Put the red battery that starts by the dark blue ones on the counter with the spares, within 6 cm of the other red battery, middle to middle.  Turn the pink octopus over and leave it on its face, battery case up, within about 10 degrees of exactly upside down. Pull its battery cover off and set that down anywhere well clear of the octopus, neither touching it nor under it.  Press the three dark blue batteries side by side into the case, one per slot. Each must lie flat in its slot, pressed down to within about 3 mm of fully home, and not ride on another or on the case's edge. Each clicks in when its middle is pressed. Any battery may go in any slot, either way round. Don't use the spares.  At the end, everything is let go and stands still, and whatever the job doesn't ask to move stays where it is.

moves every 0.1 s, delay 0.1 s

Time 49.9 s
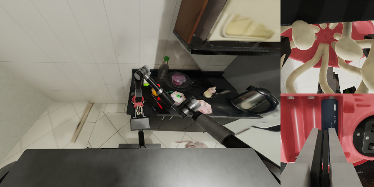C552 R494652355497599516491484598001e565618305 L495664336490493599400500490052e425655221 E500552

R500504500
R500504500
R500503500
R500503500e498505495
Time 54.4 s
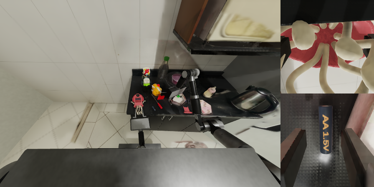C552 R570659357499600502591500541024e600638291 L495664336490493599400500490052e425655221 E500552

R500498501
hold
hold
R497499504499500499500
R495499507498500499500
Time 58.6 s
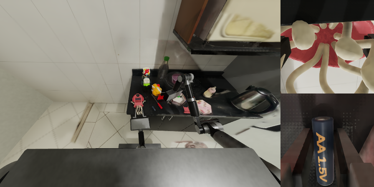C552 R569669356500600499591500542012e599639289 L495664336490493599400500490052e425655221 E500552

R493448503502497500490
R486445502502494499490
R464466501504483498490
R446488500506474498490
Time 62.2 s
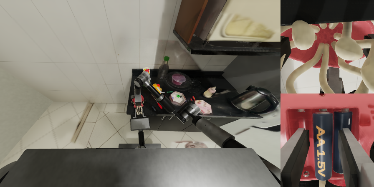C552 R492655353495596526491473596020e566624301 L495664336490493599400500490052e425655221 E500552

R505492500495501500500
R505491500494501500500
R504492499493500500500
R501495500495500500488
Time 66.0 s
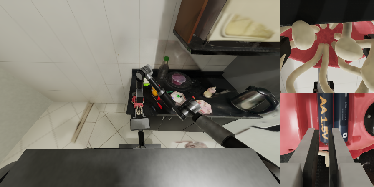C552 R496647352496599516498484599014e565621303 L495664336490493599400500490052e425655221 E500552

R524495491498528505505
R524499492497528505500
R525501491497527505500
R524500491498527504500
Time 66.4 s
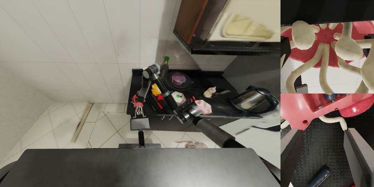C552 R506645348496599514539489591028e566625299 L495664336490493599400500490052e425655221 E500552

R524501491498528504500
R524501491498528505500
R527503490498528505500e514514490
R528505489498528504500e516514489
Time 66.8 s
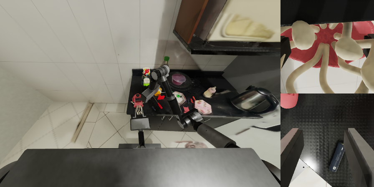C552 R516645345495599513574495567028e569632293 L495664336490493599400500490052e425655221 E500552

R530514490498521503500
R529522490498515503500
R523522492499508501500
R516519494
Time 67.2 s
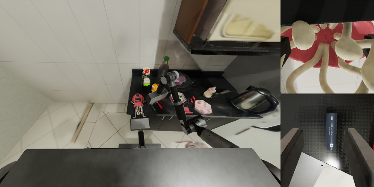C552 R528651341494599512590500544028e576638287 L495664336490493599400500490052e425655221 E500552

R508511497
R502503499
hold
hold
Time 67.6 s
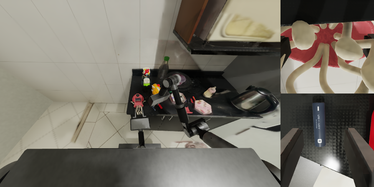C552 R532655340495599512591500542028e579641284 L495664336490493599400500490052e425655221 E500552

R498513498493499497500
R496527495487497494500
R496530497492498496500
R499528499
R500520498
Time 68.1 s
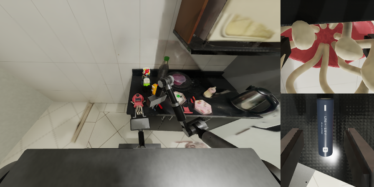C552 R530665339500600501589500545028e578641284 L495664336490493599400500490052e425655221 E500552

R501511499
R500504500
hold
hold
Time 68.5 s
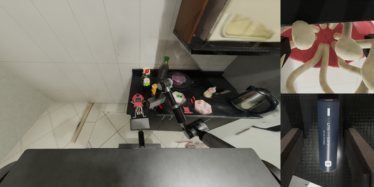C552 R530669338500600501589500545028e578642282 L495664336490493599400500490052e425655221 E500552

hold
R500500500499500500479
R500500500499500500479
R500500500500500500494
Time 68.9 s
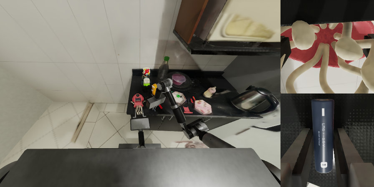C552 R530670338500600500589500545013e578642282 L495664336490493599400500490052e425655221 E500552

R500500500500500500494
R500500500500500500494
R500479500
R500459500
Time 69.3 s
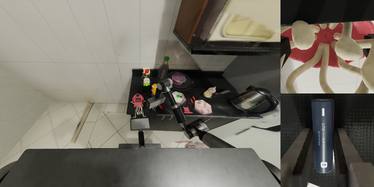C552 R530668338500600500589500545012e578642283 L495664336490493599400500490052e425655221 E500552

R491451505502492500490
R483451507504483499490
R477467509506477498490
R473483510507473497490
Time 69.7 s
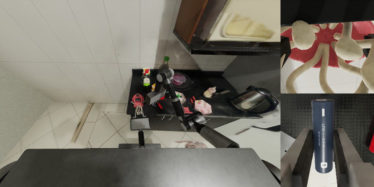C552 R526650340501600503581497559012e574634293 L495664336490493599400500490052e425655221 E500552

R472493509506471496490
R472496510506471497490e500485517
R472497510506472497490e501486515
R473497510507472496490
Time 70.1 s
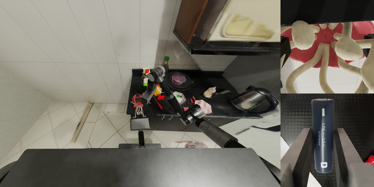C552 R514647344502599513548488587012e572628299 L495664336490493599400500490052e425655221 E500552

R473498509507472497490
R472498509506472497490
R473503509506474497490
R473507509506476497490
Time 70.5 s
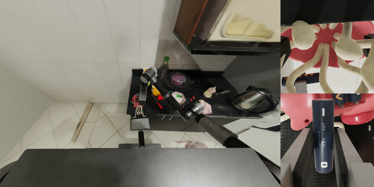C552 R502647348498597523508477597012e572623304 L495664336490493599400500490052e425655221 E500552

R483512505503487498490
R492514502500497499490
R497509501e495506493
R499503500e496505494
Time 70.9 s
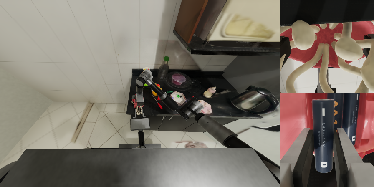C552 R496651350496597526491474596012e571622304 L495664336490493599400500490052e425655221 E500552

hold
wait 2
R500501500
R499503500501500501490
R499503500
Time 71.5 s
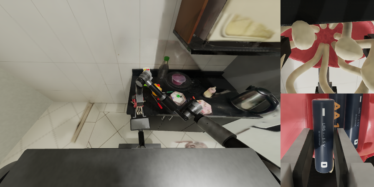C552 R495652350496597526491474596012e570624303 L495664336490493599400500490052e425655221 E500552

R499504499
R499504500
R500504500
R500503500
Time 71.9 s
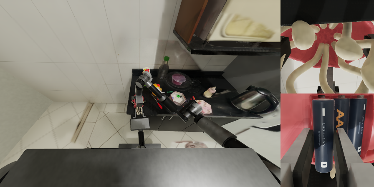C552 R494653349495596526490473596012e570624302 L495664336490493599400500490052e425655221 E500552

R500503500
R500502500
hold
hold
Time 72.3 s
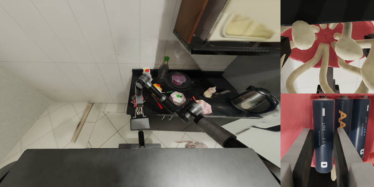C552 R494654349495596526490473596012e570625302 L495664336490493599400500490052e425655221 E500552

hold
R501500501
R502499503
R501500502
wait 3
R500499500501500499514
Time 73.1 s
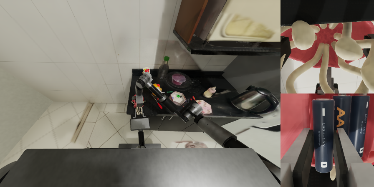C552 R495654350495596526491473596012e570625302 L495664336490493599400500490052e425655221 E500552

R500499500501499499505
R499497500
R499494501
R499494501
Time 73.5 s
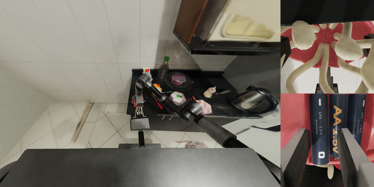C552 R495654350496596527490472596018e570625302 L495664336490493599400500490052e425655221 E500552

R499496501
R499498500501500499488
R500499500501500499488
hold
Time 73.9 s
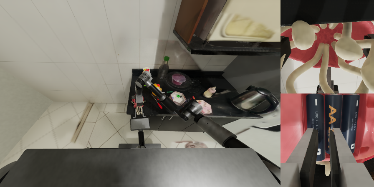C552 R495653351496596527490472596005e570624303 L495664336490493599400500490052e425655221 E500552

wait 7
R500501499499501501500
R500503499
R501503499
R501504499
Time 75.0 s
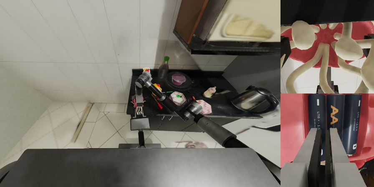C552 R495653350496596527490473596002e570624303 L495664336490493599400500490052e425655221 E500552

R500504500
R500504500
R500504500
R500504500
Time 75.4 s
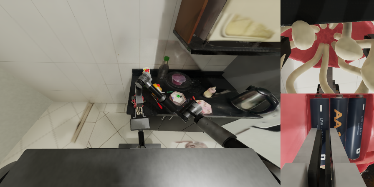C552 R494654350496596527490472596002e570625302 L495664336490493599400500490052e425655221 E500552

R500504500
R500505500
R500505500
R500504500
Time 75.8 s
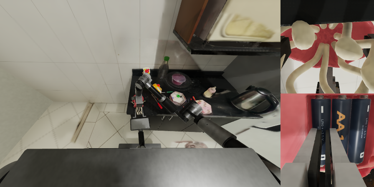C552 R494656350496596527490472596002e570625301 L495664336490493599400500490052e425655221 E500552

R500500500
R500500500
R500500500
R501499499
hold
R500490500500500500512 L500500500500500500527
R500480500500500500512 L500500500500500500527
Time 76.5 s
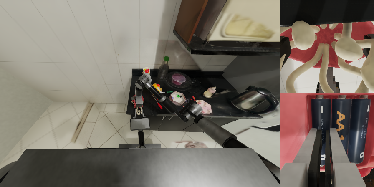C552 R494655350496596527490472596006e570624302 L495664336490493599400500490056e425655220 E500552

R497475501496500500531 L501500489500500499518
R494473503492500500527 L502500477
R493475504490500499531 L503500468
R492478503489500499524 L503500465
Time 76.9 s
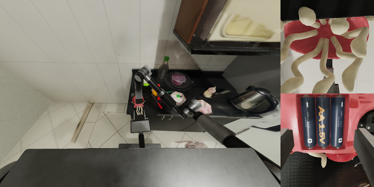C552 R494646351497598520490480598050e565618306 L496665330491494599400500490078e424654217 E500552

R493483502491500499520e481481504 L503501466
R495487502494500500514e484486502 L503501468
R496494500497500500500 L503500474e503493476
R499498501 L502500479e504493477
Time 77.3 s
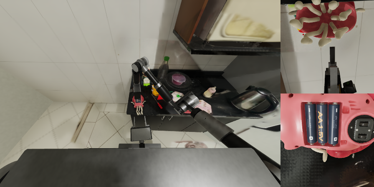C552 R491640352499600509490491599079e559611308 L497665316491494599400500491078e424653209 E500552

L500501489
L500501497
hold
hold
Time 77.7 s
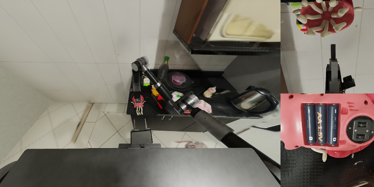C552 R491639352499600508490492599079e558610308 L497665312491494599400500491078e424652204 E500552

hold
hold
hold
hold
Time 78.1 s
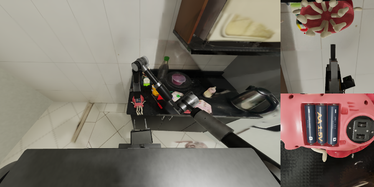C552 R491639352499600508490492599079e558610308 L497665312491494599400500491078e424652204 E500552

hold
hold
hold
hold
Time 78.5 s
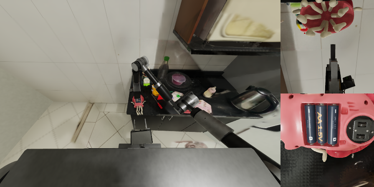C552 R491639352499600508490492599079e558610308 L497665312491494599400500491078e424652204 E500552

hold
hold
hold
hold
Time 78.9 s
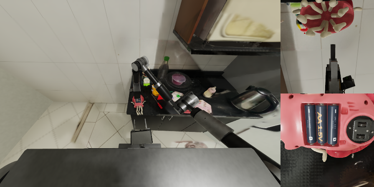C552 R491639352499600508490492599079e558610308 L497665312491494599400500491078e424652204 E500552

done
